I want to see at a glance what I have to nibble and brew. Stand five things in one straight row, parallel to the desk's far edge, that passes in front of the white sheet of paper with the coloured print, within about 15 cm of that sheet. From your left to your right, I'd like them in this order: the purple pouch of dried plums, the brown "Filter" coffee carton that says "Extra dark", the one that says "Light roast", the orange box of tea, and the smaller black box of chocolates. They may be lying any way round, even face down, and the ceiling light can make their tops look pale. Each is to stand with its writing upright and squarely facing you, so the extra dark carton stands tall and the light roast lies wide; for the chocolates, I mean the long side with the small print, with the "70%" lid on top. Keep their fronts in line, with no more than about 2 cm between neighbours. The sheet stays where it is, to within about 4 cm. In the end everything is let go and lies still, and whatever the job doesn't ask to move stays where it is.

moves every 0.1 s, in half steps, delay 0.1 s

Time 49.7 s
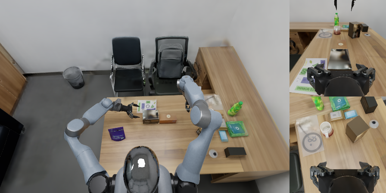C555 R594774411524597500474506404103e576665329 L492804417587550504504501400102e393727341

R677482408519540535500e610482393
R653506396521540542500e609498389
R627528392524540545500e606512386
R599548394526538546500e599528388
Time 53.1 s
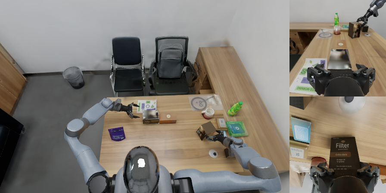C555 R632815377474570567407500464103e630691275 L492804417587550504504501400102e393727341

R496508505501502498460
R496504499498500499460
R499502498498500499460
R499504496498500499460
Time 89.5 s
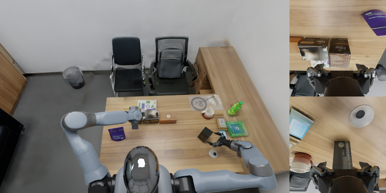C555 R630818368448564556427501431103e634702278 L481788403497586551400500495103e410680336

R483512522
R490506512
R496504505500500500460
R498502501500500500460
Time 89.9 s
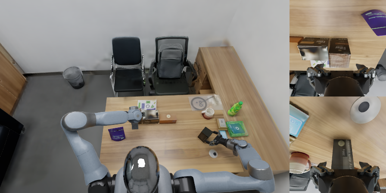C555 R627820372447563557427501431098e635707276 L481788403497586551400500495103e410680336

R500500500500500500460
R500500500500500500460
R500500500500500500460
R500502500500500500460
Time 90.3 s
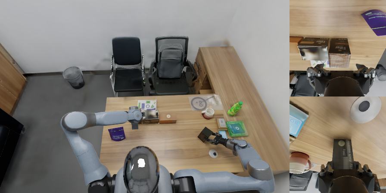C555 R627820372447563557427501431061e635707276 L481788403497586551400500495103e410680336

R500502500500500500460
R500502500500500500460
R500502500500500500460
R500496500
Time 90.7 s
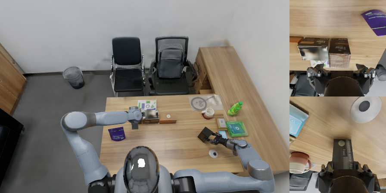C555 R627820372447563557427501431059e635706276 L481788403497586551400500495103e410680336

R500490500
R500460500
R499432502
R495418517500494494490e483444487
R487422523495490488490e484450485
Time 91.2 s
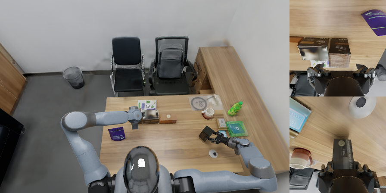C555 R627812372448564556427501431059e633700276 L481788403497586551400500495103e410680336

R489446522499494491490
R494476513
hold
hold
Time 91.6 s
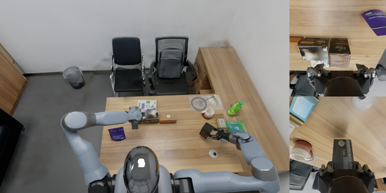C555 R626804374449568553430503429059e631694275 L481788403497586551400500495103e410680336

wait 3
R490490520495494488490
R481484536491486476490
R471478548490482472490
R470488543488484469490
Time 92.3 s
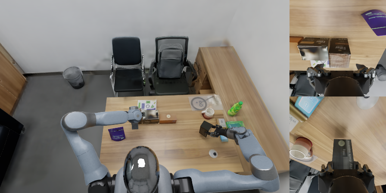C555 R623803379454576546435507424059e630692277 L481788403497586551400500495103e410680336

R466494542488484469490
R465498539487482469490
R465502539487482469490
R467504538487484469490
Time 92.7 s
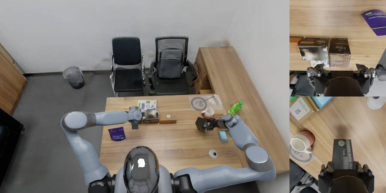C555 R618802388469589534447513416059e626687287 L481788403497586551400500495103e410680336

R468508536487484469490
R468512536487482469490
R468514536487482467490
R472514537487484467490
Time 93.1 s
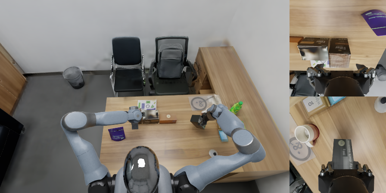C555 R611803395487597522461516409059e616679305 L481788403497586551400500495103e410680336

R470516537487484467490
R472518537487484467490
R470520537487484467490
R472520537488484465490
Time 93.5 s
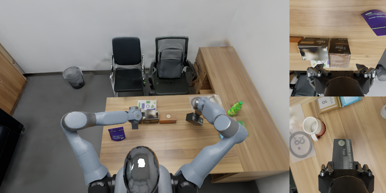C555 R604806403509599513475515404059e599675323 L481788403497586551400500495103e410680336

R471522535488484465490
R471524535490484465490
R472528537490484465490
R471530535490484465490
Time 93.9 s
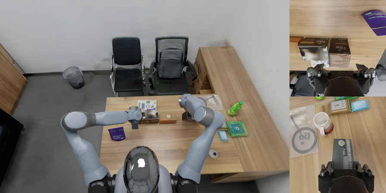C555 R598811410532594507490511401059e579678339 L481788403497586551400500495103e410680336

R467532534492486466490
R466534529492488464490
R468542522495490469490e435566543
R473546515497494476490e458566533
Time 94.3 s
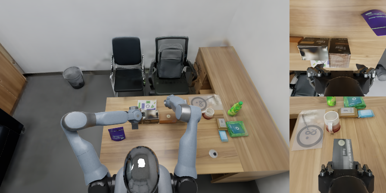C555 R590818416554584505502505400059e560688350 L481788403497586551400500495103e410680336

R486544504500498487490
R492538506
R505520504
R503508503
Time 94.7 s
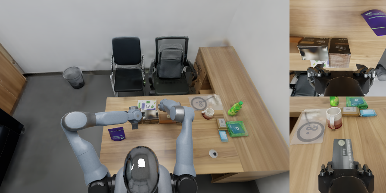C555 R587827416560580505504504400059e555698355 L481788403497586551400500495103e410680336

R503500505501500498540e515506500
R503498505500500500540e515506500
R502498501502502501540
R502498501500500500522
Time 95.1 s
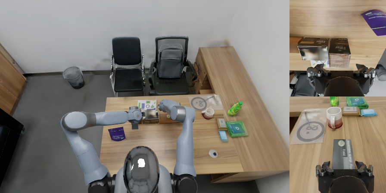C555 R587827417560580506504504400089e557699355 L481788403497586551400500495103e410680336

R502500501500500500508
hold
hold
hold
